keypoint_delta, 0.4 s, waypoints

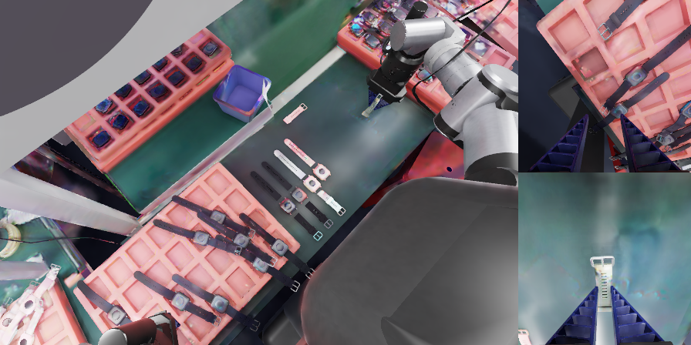R 374 821 523, 0 100 0, 73 0 -68, 18. L -171 696 -126, 0 100 -1, -27 1 96, 44. Camera 862, 0 94 33, 100 0 0

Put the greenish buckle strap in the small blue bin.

R410448488485496492467501532 L500500500501500496499500504
